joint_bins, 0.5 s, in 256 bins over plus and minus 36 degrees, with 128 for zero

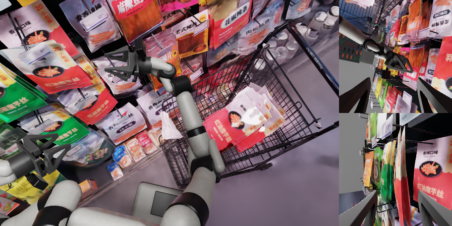R joints -31 4 -25 -88 46 11 -72, 482 143 1291, -27 89 36, 96 29 -1, 49. L joints 40 60 122 -138 29 -83 -65, 209 202 1304, 73 -45 -51, 38 89 -23, 60. Camera 116 -202 1954, 32 17 -93, 19 -98 -11

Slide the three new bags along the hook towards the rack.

130 135 139 120 129 135 123 141 128 128 128 128 128 128 128 170
